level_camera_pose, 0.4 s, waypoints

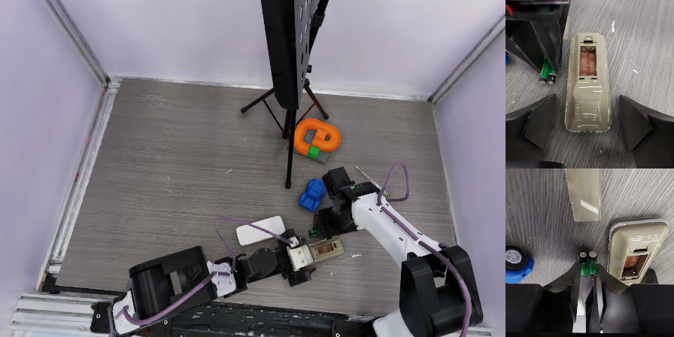R 192 872 183, 0 100 -6, 22 -6 -97, 19. L 155 875 120, 92 27 28, 29 0 -96, 78. Camera 892, 1 92 40, 100 -1 0
R548718296500600494522494403019 L539719280592527528529500404078

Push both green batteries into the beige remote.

R550708291500600499525500403013 L538719280592526528529500404027
